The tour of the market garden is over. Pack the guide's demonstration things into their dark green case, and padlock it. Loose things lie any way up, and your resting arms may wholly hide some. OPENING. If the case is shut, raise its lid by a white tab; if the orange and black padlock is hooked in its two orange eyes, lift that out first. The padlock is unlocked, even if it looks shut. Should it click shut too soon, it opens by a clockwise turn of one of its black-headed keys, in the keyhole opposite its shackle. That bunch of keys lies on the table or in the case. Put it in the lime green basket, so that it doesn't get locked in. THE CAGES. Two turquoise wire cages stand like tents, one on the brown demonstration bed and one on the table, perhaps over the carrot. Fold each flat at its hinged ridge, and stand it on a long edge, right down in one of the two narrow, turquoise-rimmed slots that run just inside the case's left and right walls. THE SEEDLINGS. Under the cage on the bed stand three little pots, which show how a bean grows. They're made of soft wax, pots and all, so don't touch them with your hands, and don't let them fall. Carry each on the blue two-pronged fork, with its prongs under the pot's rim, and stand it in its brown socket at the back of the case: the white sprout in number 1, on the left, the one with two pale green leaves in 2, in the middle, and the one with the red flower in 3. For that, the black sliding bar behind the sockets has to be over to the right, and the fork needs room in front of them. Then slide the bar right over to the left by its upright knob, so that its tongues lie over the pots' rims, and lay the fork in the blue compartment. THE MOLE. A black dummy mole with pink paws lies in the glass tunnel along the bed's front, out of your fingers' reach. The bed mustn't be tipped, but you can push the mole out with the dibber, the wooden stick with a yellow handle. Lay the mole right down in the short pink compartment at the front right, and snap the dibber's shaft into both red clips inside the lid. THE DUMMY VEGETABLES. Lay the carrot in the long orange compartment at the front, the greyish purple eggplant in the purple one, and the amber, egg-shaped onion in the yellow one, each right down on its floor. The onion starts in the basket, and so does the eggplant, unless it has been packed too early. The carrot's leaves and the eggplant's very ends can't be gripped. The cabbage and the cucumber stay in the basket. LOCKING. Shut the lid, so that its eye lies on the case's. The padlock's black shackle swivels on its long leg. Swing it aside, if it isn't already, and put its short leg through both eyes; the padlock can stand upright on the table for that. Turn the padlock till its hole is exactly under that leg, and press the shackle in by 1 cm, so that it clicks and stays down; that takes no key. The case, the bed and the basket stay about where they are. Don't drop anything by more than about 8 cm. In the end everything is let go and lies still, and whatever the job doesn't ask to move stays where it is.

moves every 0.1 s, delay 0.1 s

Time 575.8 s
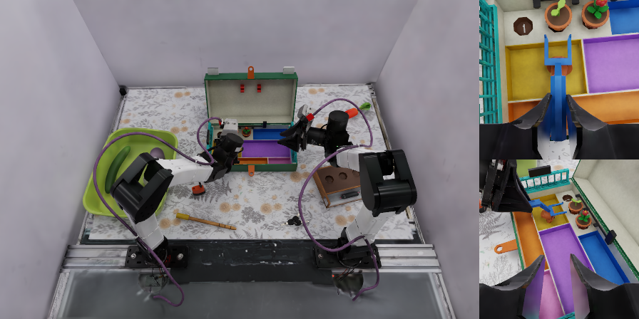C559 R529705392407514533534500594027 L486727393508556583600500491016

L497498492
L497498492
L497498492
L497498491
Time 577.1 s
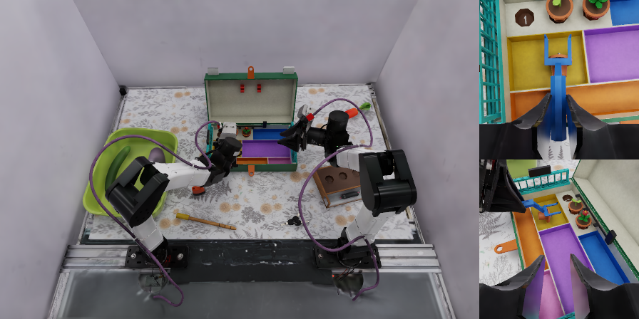C559 R529705392407514533534500594027 L485726389508556583599500490016

L499499497
hold
hold
hold
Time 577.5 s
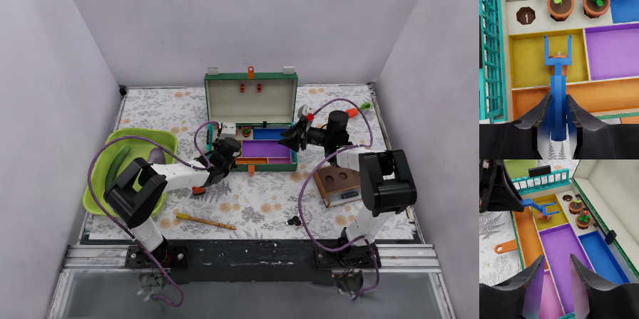C559 R529705392407514533534500594027 L484726388509556582599500490016

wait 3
L499499499
L499499497
L498499496
L498499495
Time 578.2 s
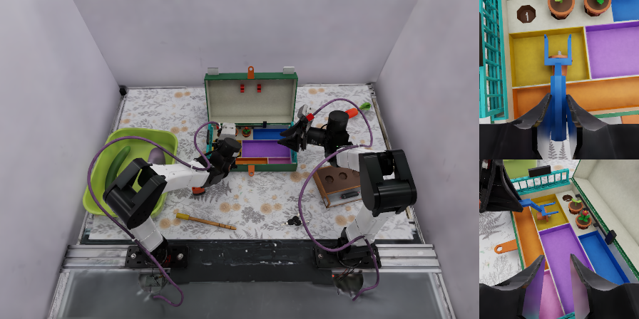C559 R529705392407514533534500594027 L484726388508556582599500490016

L498500495
L498500495
L498500495
L497500495
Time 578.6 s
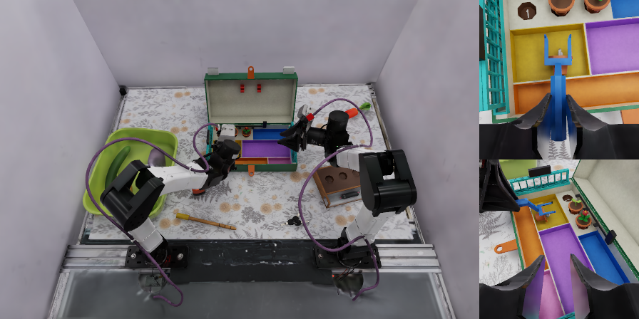C559 R529705392407514533534500594027 L483726386509556582599500490016

L497496495
L497493495
L497490495
L498490496498500500490
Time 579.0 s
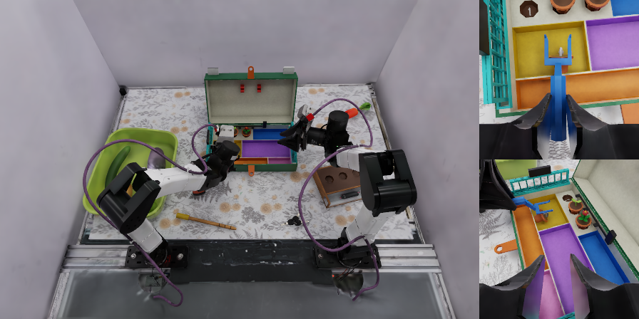C559 R529705392407514533534500594027 L483724385509556583599500490016

L498489498491501501490
L500488501484502502490
L503484505478504502490
L503484505474504502490
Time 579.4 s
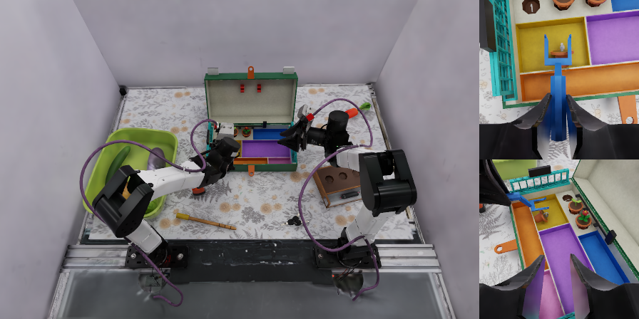C559 R529705392407514533534500594027 L483719384509561579599500489016

L499496500471505504490
L498509493469505506490
L496516488474505505490
L496516488481504504490
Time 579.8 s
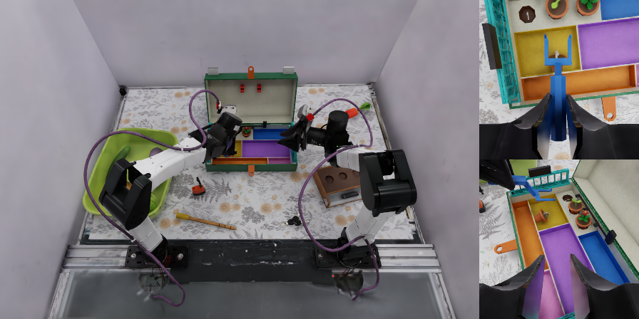C559 R529705392407514533534500594027 L484712388509574566599499487016

L497512491482503503490
L499507498481503503490
L502502505477503503490
L500504505472503503490
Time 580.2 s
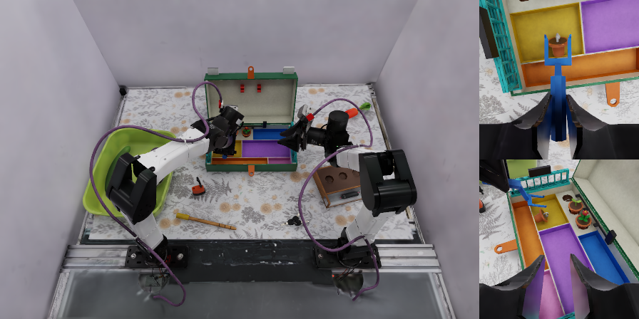C559 R529705392407514533534500594027 L484712386508583555599500485016

L497507500468504505490
L495510495465505506490
L494511489465506506490
L493510486466506506490
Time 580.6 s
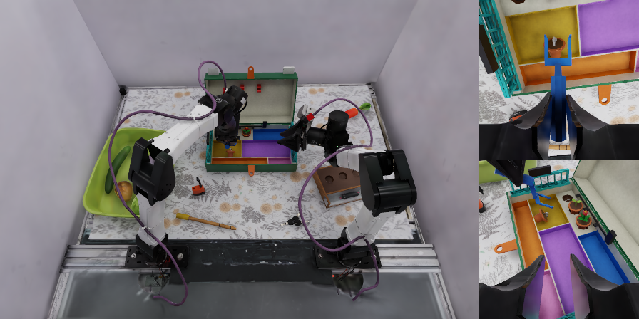C559 R529705392407514533534500594027 L486711391506592539599500486016

L491509482473505505490
L490508481480504503490
L490508481485504502490
L493506487490503500490
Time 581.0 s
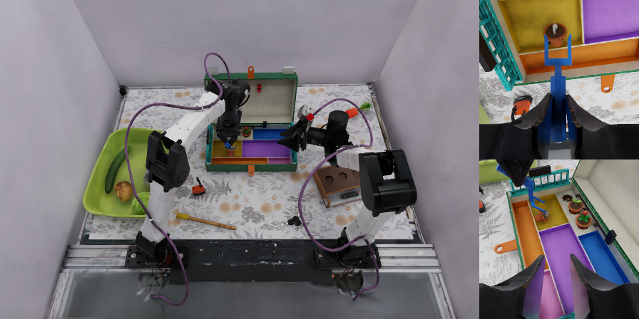C559 R529705392407514533534500594027 L485712390501598518599502483016

L495505493492503500490
L496505496494502499490
L496505498495502499490
L498506499496501500490
